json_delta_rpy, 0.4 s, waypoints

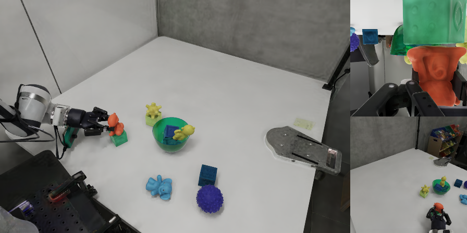R 431 233 96, 66 -72 -20, 74 67 4, 44. Camera 146 -377 718, 53 51 -68, 69 -72 1

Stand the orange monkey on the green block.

{"arm": {"position": {"x": 0.2, "y": 0.6, "z": -1.7}, "rotation": {"roll": 0.0, "pitch": 0.2, "yaw": 0.0}, "grip": 0.06}}
